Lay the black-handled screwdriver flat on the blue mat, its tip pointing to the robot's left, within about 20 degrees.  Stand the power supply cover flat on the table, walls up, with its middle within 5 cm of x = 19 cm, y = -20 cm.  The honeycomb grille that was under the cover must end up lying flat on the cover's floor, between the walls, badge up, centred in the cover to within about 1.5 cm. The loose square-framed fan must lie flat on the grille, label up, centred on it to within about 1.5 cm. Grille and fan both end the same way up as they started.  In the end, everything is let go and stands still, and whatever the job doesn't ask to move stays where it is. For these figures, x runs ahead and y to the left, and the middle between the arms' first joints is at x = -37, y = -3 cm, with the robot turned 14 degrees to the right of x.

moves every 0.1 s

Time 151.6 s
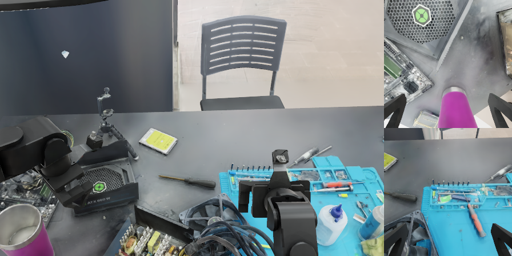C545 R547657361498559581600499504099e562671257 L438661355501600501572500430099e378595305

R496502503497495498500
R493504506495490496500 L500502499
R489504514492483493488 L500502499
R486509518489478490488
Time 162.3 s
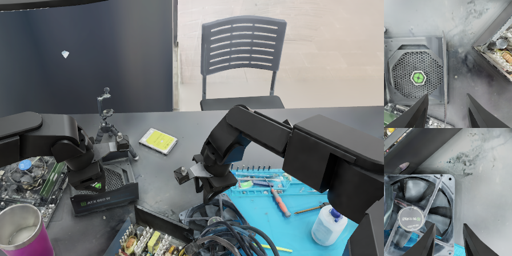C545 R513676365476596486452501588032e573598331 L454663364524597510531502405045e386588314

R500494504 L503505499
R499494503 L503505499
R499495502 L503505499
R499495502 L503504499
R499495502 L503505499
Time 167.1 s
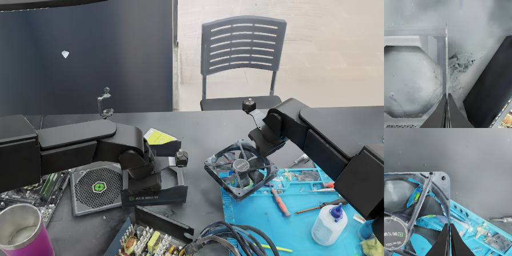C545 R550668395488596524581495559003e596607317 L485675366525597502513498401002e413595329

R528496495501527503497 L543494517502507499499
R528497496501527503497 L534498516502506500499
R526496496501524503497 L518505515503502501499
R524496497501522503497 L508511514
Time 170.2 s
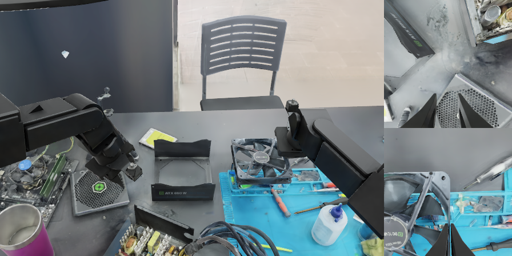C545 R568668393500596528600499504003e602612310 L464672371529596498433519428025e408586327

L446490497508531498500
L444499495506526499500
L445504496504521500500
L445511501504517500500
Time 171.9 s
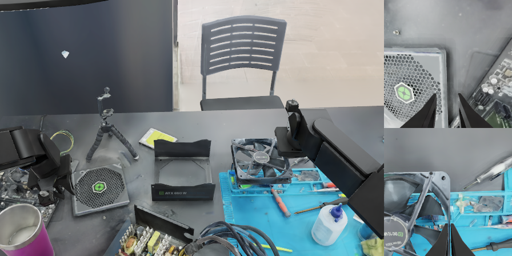C545 R568668393500596528600499504003e602612310 L429687370528596494408525471025e394589320

L504496502
hold
hold
hold
L500506501
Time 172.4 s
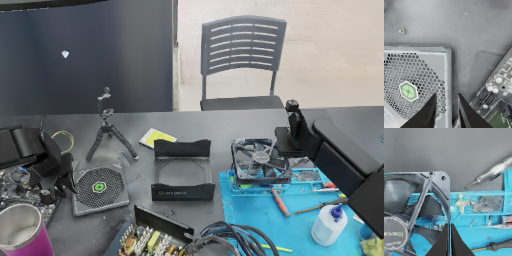C545 R568668393500596528600499504003e602612310 L430686371529595495408527471025e394589320

L502513503501499500500
L501517502
L503516501
L504508503501500498494
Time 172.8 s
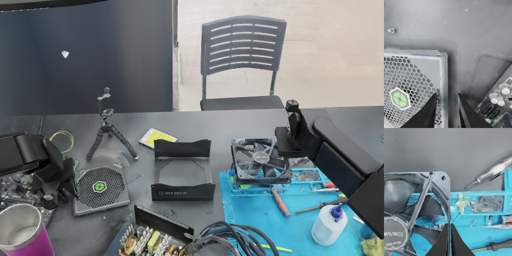C545 R568668393500596528600499504003e602612310 L430691371530595495409527470025e395592320

L502505503501500497494
L501505500501500495492
L498506499502499494500
L497506497501498493500
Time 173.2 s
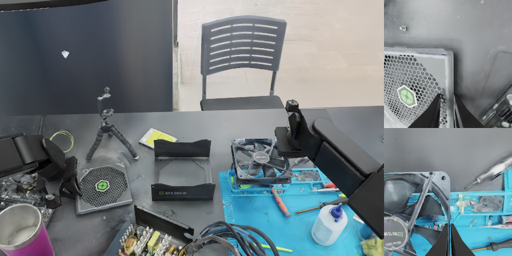C545 R568668393500596528600499504003e602612310 L433691373538592498411536473016e394594319

L492506496501498493500
L491505497501498492500
L492505497501498492500
L492505498502498493500
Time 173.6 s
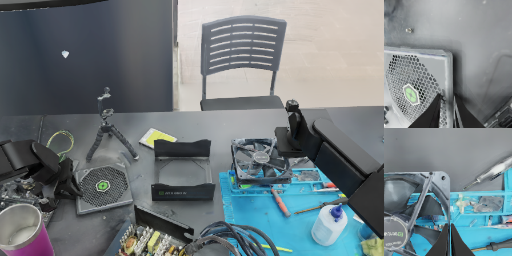C545 R568668393500596528600499504003e602612310 L434691373549587501416548475016e391597317

L492505498502498493500
L492505498501498493495
L492504499501498493495
L492504499501497496486
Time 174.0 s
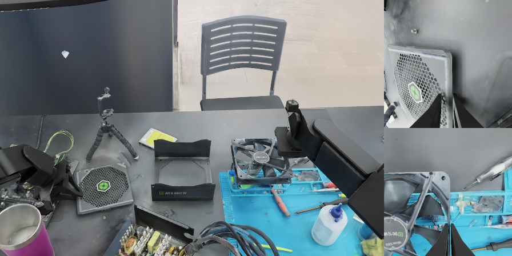C545 R568668393500596528600499504003e602612310 L434691373559581504422558477013e389600315

L491505499500497500487
L492505498499498501488
L492505498499499501489
L491493498499499501489
L491482498
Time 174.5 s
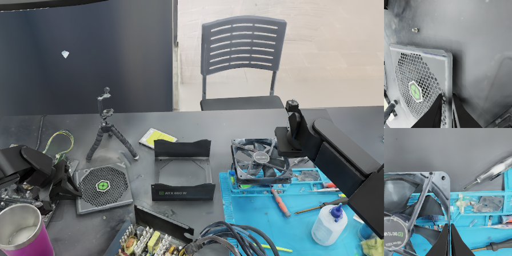C545 R568668393500596528600499504003e602612310 L434691373559580504423559475012e389601314

L492469499
L497460501502501500490
L505452503506506497490
L510447503509510496493
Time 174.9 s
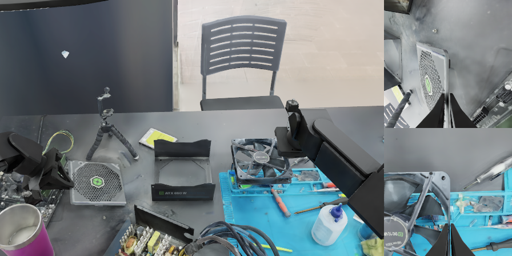C545 R568668393500596528600499504003e602612310 L432679372559580505423559476006e383593311

L510455506511512496495
L513460511512513495500
L514469515512513495500
L515471519514514495500
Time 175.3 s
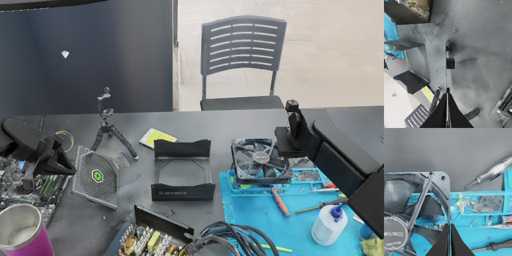C545 R568668393500596528600499504003e602612310 L436666373565576505424565500002e381588309

L513472525515513495500
L516472527515514495499
L515474526514512496499
L513476524512510496499
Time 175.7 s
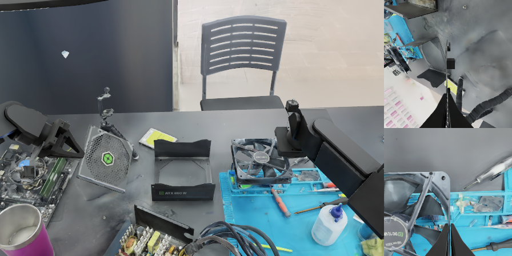C545 R568668393500596528600499504003e602612310 L441658381572569504433568529001e385589313

L509480518509508497499
L507484516507505498499
L504489510505503499499
L503492507503501500499
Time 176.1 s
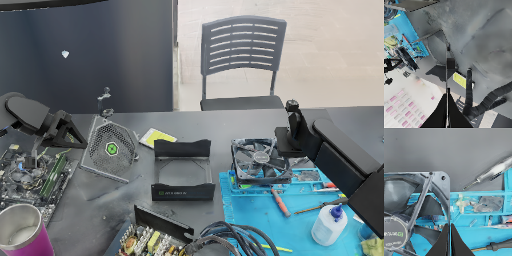C545 R568668393500596528600499504003e602612310 L442654384574567505436567538001e388589316

L503494504
L504494504
L504494504
L504494504
L503494504
L502494503
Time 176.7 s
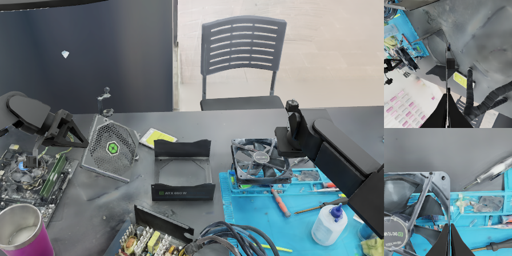C545 R568668393500596528600499504003e602612310 L443654385574568505436567539001e388589316

L501495503
L501498501
hold
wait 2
R496503501500501502497 L503493500498504498499
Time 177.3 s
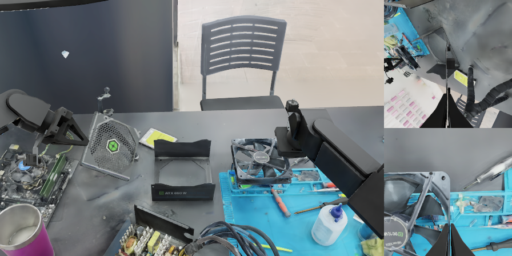C545 R568668393499596528600500504003e602612310 L443653385574567503437567540001e389589316

R492507503501501503497 L506486500496508497499
R488506503 L515481506496508496499
R485506500 L522480506496508496499
R480504500 L537487506498504497499
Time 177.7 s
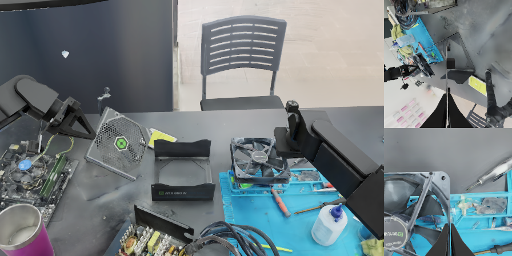C545 R567669394498596529600501502003e601613310 L450647386576564490445572542001e396589321

R479502501 L548495505
R484502500 L554500498
R487501500 L558501493499503500499
R490501499 L555503492499504500499e528494513
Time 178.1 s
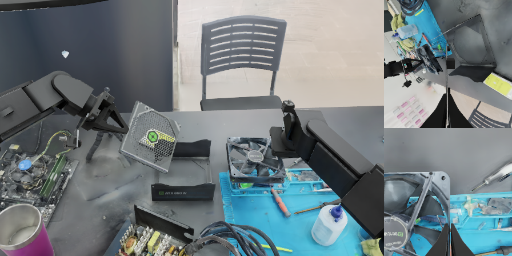C545 R565669394497596529600502501003e600614311 L470645389578562492446573541001e404588326

R490501500 L549505493500504501499e529495513
R491501500e499495503 L535518494499502502499
R494501500e500494503 L525528494
L514540495
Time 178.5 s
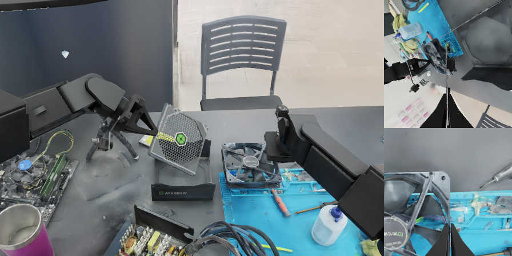C545 R562672392497596527600502504003e599614312 L485646388578562491447572545001e413588330

R502493504 L507550495495498502499
R502494503 L505547496488492502499
R502497501 L507538497483488501499
L509531497482488500499
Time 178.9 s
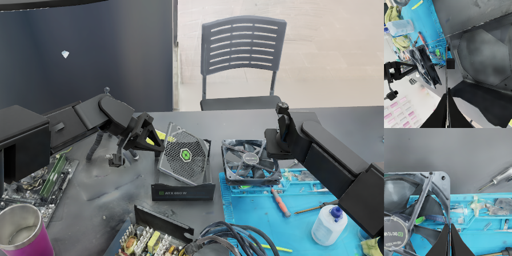C545 R562670393497596528600502504003e599613312 L489662388578561489443578526001e421597331

L511531497481487500499
L505530497486490502499
L499529496491494503499
L490529497494495506499
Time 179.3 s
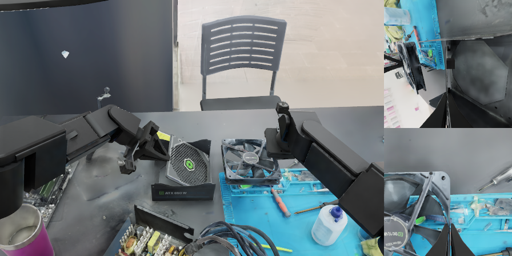C545 R562670394497596529600502503003e599613312 L491670388578562489439579506001e427602331

L486532497495496508499
L484534495496498510499
L481542493496497512499
L481544491495497512499
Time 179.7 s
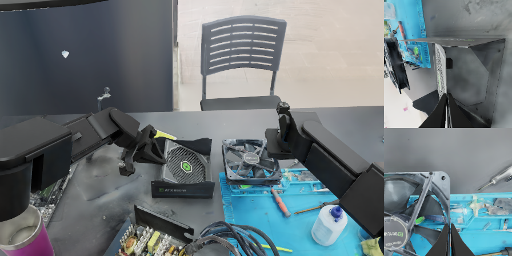C545 R562670393497596528600502503003e599612312 L488677390572569490431573502003e430603332

Re501495502 L482545489495498512498
Re501494502 L486540490496499511497
L489536490496499511497
L490529490496499508496
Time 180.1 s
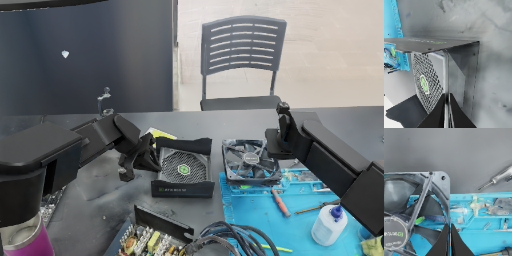C545 R562670393497596528600502503003e600611313 L485684390564576490424564500005e435605332

L492523489497500504496
L492520489497500503496
L492518489497500503496
L492518490497500503496
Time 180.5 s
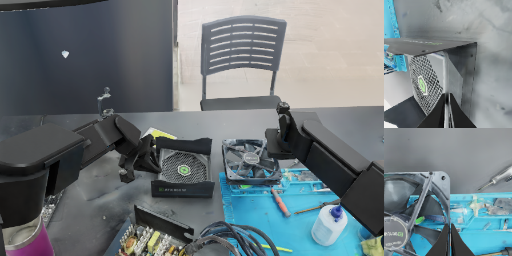C545 R562670393497596528600502503003e600611313 L485685390564576490423564500005e436606332

L492518489497500503496
L493516491497500502496
L496510493
L497504498
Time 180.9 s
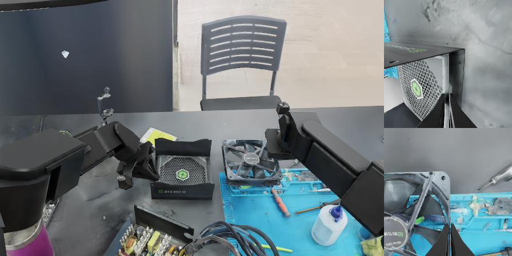C545 R562670393497596528600502503003e600611313 L484690387562577487422562498006e436608331

hold
hold
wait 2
R494500501500501501497 L500500501501500500514
R488500501500503501497 L500502501501500500512
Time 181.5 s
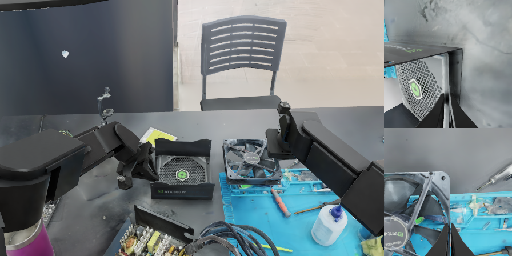C545 R563670393498596528600502500003e599611313 L483690387561578488421562498011e435608331

R480500501 L494499501500500500510
R471500501 L488496501
R467500502500497501497 L479486504502497500500
R471500502 L471477507503494502500
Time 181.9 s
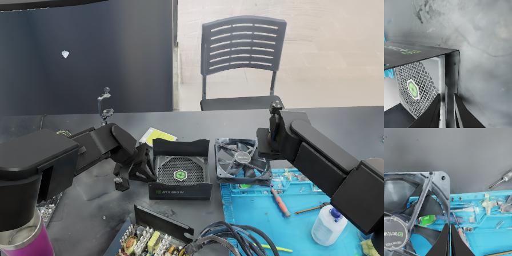C545 R557670393497596528600503499003e597612315 L481690386561578489421561497016e433607331

R472500502 L467468508504495502500
R470500501 L476458511506496500500
R466500501 L486457509506498500500
R459499502501497500497 L485459506505498500500
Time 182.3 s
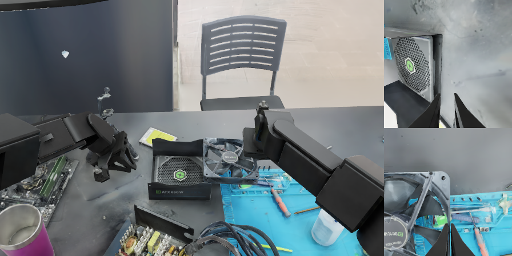C545 R547671393497596528600503498003e591614318 L467680389557582498418557492016e415597329

R456499502 L481461507505496500500
R459499501 L482465507504497500500
R459502501 L487469507504498499500
R460505502 L492473506504498499500
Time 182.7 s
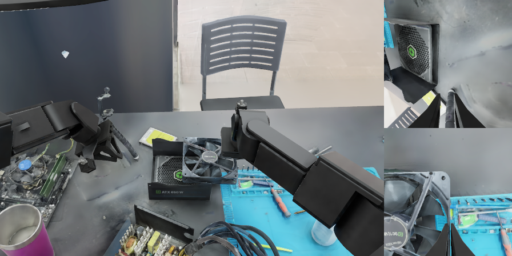C545 R535671393497596528600503500003e584615322 L459672390555583504417555490016e408590327

R469506502 L496478504503499499500
R473511501 L499483505
R481515502 L503487505
R486517501 L504488504
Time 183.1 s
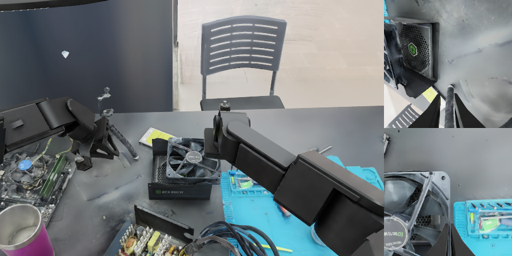C545 R524673394496595530600504501003e576617325 L457670390554584505417555490016e405588326

R483518498 L504488504
R486518498 L504488504
R490519497 L502490504
R492517497 L501494503
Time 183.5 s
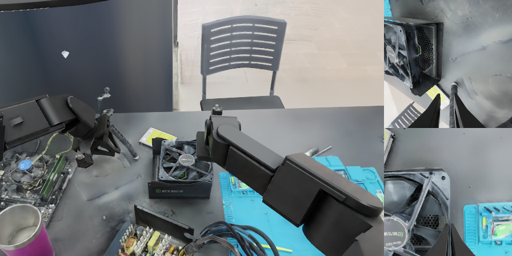C545 R520676395496595530600504501003e571619325 L458667391555583506417555491016e405587326

R494515497 L500497501
R494514497 L500498501
R494515497
R494515497 L500498501
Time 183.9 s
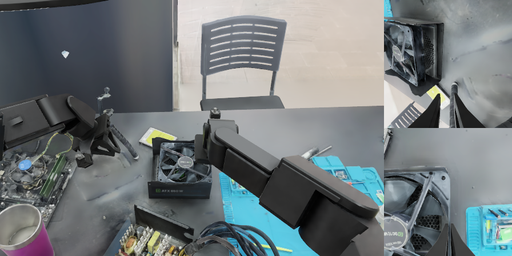C545 R519679395496595530600504501003e570620325 L458667391555583506417555491016e405587326

R494514497
R495511496
R496509496
R495507497
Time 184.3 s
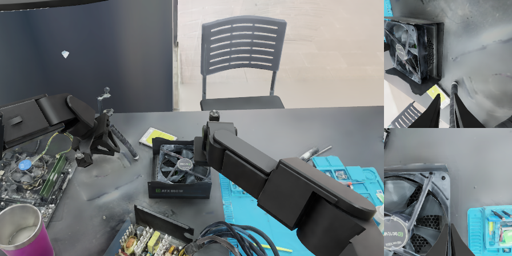C545 R519681395497595530600503500003e569621325 L458667391555583506417556491016e405587326

R495507497
R495507497
R495507497
R496505497
R499503499
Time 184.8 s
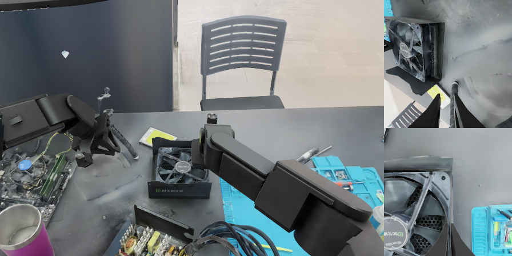C545 R518682394497596529600503501003e568622325 L458667391555583506417556491016e405587326

hold
hold
hold
hold
R496500500
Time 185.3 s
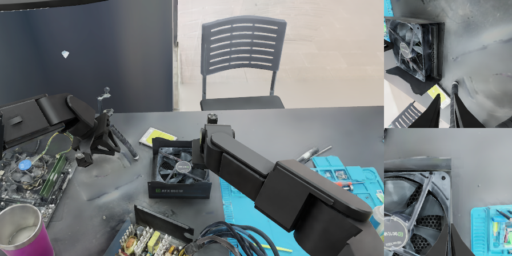C545 R518682394497596529600503501003e568622325 L458667391555583506417556491016e405587326

R493501500
R493502500
R495504500
R500503500
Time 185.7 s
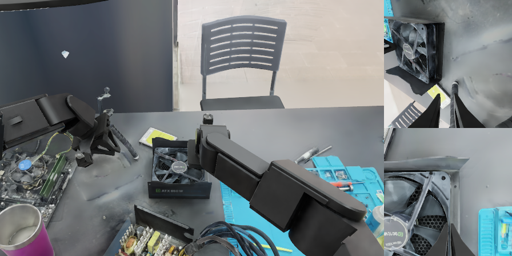C545 R515683394496596529600503501003e566622325 L458667391555583506417556491016e405587326

R502503499
R502501500500500500521
R501501500500500500521
R502488500500501500516
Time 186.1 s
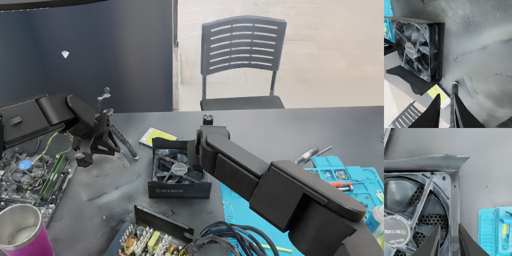C545 R515683393497596528600503501022e566622325 L458667391555583506417556491016e405587326

R502476500
R506463501
R515452505
R533451506503499499505
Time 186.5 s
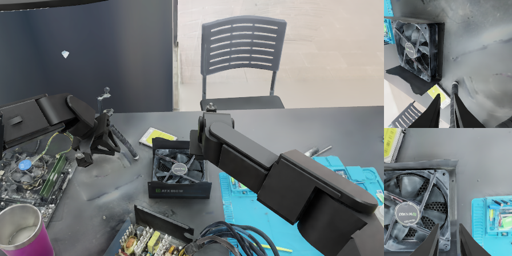C545 R517671393496596527600504501024e571617326 L458667391555583506417556491016e405587326

R542455503502499499505
R538464501502500499505
R528471501
R511484499
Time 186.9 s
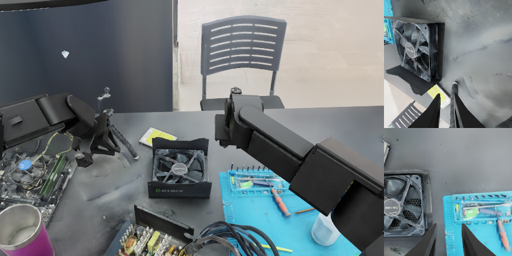C545 R531660394498596529600502500029e582610325 L458667391555583506417556491016e405587326

R502492500
R500495500
R501496500
R501496500
R501496500
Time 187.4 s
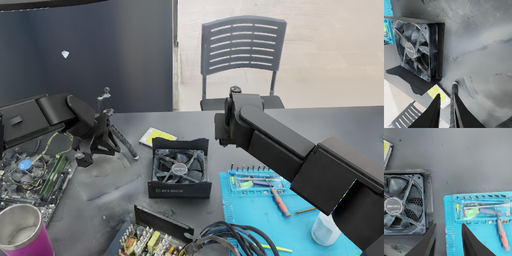C545 R530659393498596529600502501029e582609325 L458667391555583506417556491016e405587326

R501496500
R503497500
R502499500
hold
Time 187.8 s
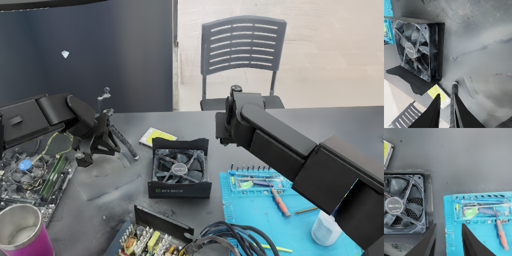C545 R530658393498596529600502501029e583609324 L458667391555583506417556491016e405587326

hold
hold
hold
hold
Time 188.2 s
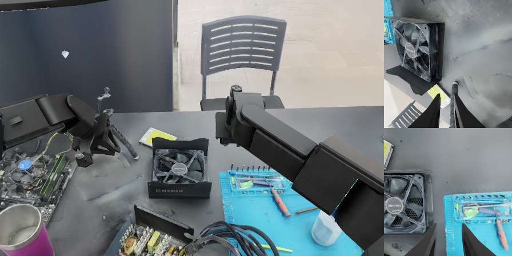C545 R530658393497596529600502501029e583609324 L458667391555583506417556491016e405587326

hold
hold
hold
hold
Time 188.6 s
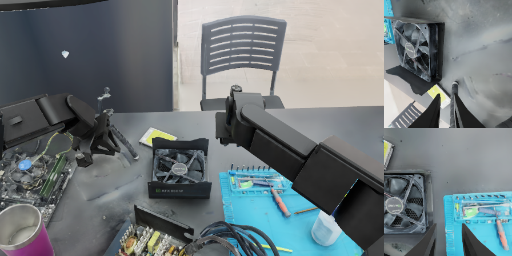C545 R530658393497596529600502501029e583609324 L458667391555583506417556491016e405587326

hold
hold
hold
hold
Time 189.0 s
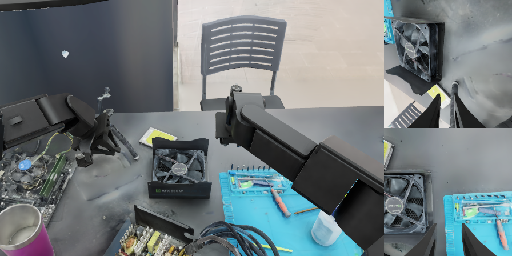C545 R530658393497596529600502501029e583609324 L458667391555583506417556491016e405587326

done
